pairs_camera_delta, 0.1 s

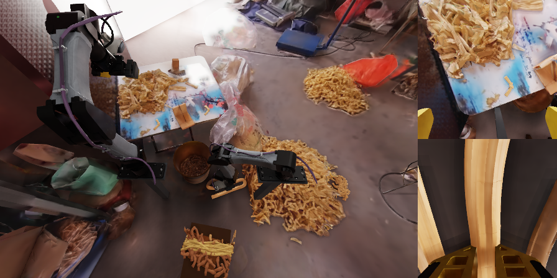R 125 326 1182, -5 43 90, -31 -86 40, 10. L -336 -247 638, 1 9 100, 100 5 -1, 93. Camera 1192, 0 -52 -85

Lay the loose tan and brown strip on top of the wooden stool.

R: position x=+4 y=-28 z=-59 rotation rx=-0.2 ry=+1.5 rz=-0.9 grip=-10 | L: position x=+0 y=+0 z=+0
